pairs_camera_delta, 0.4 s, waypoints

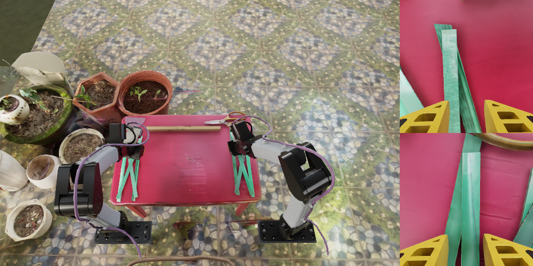R 162 60 1075, -11 5 99, 97 -23 11, 25. L -277 71 1055, 16 3 99, 97 20 -16, 26. Camera 995, -1 -47 -88

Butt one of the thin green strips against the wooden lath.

R: position x=+1 y=+4 z=+0 rotation rx=-1.1 ry=+0.1 rz=-0.1 grip=-1 | L: position x=-9 y=-10 z=-1 rotation rx=+2.8 ry=-2.8 rz=-0.5 grip=-1
